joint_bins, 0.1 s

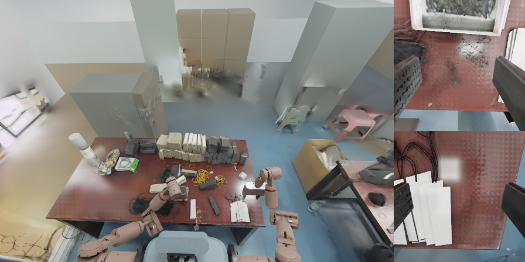R joints -52 66 90 -103 31 139 9, 424 -405 85, 0 2 -100, 0 -100 -2, 82. L joints -123 -115 140 -99 -14 134 -66, 390 107 87, 5 -3 -100, 4 -100 3, 65. Camera -55 -57 1249, 70 3 -71, 3 -100 -2

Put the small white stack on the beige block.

128 128 128 128 128 128 128 254 119 128 143 141 110 112 108 180
